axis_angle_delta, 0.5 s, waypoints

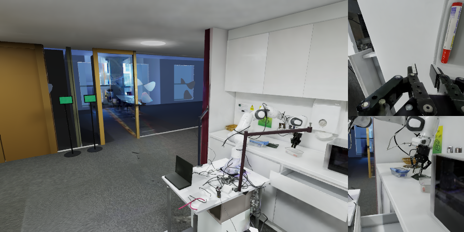R 553 -274 115, -25 4 -97, 95 -20 -26, 28. Camera -1462 -1264 862, 47 85 -22, 87 -49 0

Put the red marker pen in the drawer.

position: 6.7 4.1 -3.5; rotation: 0.19 0.17 -0.97 2.9; gripper: 2.8
